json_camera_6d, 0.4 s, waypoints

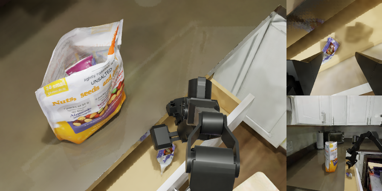R 102 118 1123, -15 32 94, 96 -18 22, 70. Camera 988, 0 -45 -89
{"arm": {"position": [0.102, 0.118, 1.123], "rotation": [-0.234, -0.932, 0.277, 0.960, -0.176, 0.218], "gripper": 0.070}}

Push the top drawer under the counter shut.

{"arm": {"position": [0.112, 0.097, 1.073], "rotation": [-0.262, -0.930, 0.257, 0.953, -0.207, 0.223], "gripper": 0.070}}
